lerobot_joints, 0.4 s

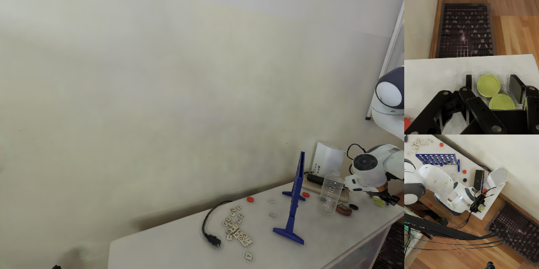R joints -15 64 -31 -100 -100 167 -14, 413 -492 13, 0 -70 -71, -100 0 1, 55. Camera 115 542 539, 89 -34 -30, -36 -93 1
{"j1.pos": -14.8, "j2.pos": 64.0, "j3.pos": -31.5, "j4.pos": -100.3, "j5.pos": -100.2, "j6.pos": 166.5, "j7.pos": -14.3, "grip.pos": 63}

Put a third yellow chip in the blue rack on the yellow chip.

{"j1.pos": -15.0, "j2.pos": 64.4, "j3.pos": -31.5, "j4.pos": -99.6, "j5.pos": -100.2, "j6.pos": 166.6, "j7.pos": -14.1, "grip.pos": 62}
